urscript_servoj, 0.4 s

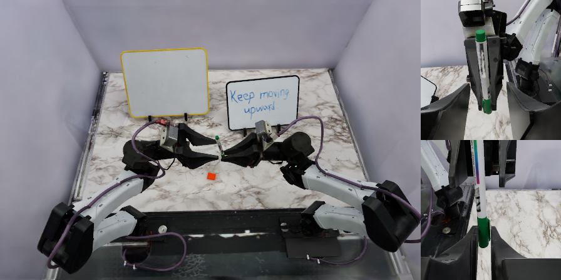R joints 36 65 26 56 -54 13, 165 -6 271, -2 99 17, 100 2 -1, 13. L joints -32 59 27 63 56 -26, 159 37 324, -3 -96 28, -100 2 -2, 43. Camera -175 50 956, 50 -1 -87, -2 -100 0
servoj([0.6311, 1.1415, 0.4537, 0.9690, -0.9417, 0.2187]) # right
rq_move(218) # right
servoj([-0.5522, 1.0366, 0.4729, 1.1081, 0.9853, -0.4473]) # left
rq_move(131) # left

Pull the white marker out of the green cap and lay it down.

rq_move(255) # right
servoj([-0.6208, 1.0632, 0.5073, 1.0029, 0.8914, -0.3730]) # left
rq_move(129) # left
